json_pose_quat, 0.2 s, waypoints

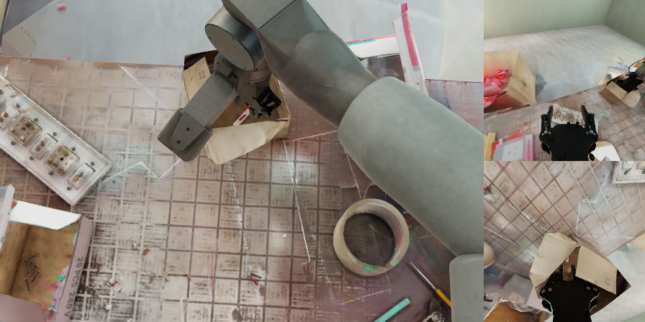R 526 2 43, 5 1 -100, 60 80 3, 19. L 471 333 212, 80 -23 -56, -26 -96 2, 70. Camera 149 -22 949, 31 3 -95, 9 -100 0
{"right": {"position": [0.526, 0.002, 0.043], "rotation": [0.022, 0.316, 0.948, 0.011], "gripper": 0.019}, "left": {"position": [0.471, 0.333, 0.212], "rotation": [0.073, 0.875, -0.112, 0.465], "gripper": 0.070}}

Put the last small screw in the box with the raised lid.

{"right": {"position": [0.525, 0.001, 0.081], "rotation": [0.021, 0.301, 0.953, 0.015], "gripper": 0.027}}
